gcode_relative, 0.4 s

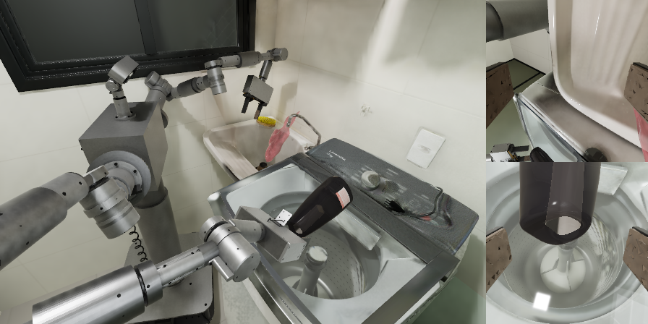R 434 -405 136, 67 41 -62, 55 -83 5, 78. L 434 276 187, -39 -45 -80, 75 34 -56, 78. Camera 248 -797 645, 11 82 -56, 99 -14 0

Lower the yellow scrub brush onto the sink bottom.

T1 G91 G1 X-15.6 Y-2.1 Z10.8 A0.3 B0.1 C0.3 S78.0
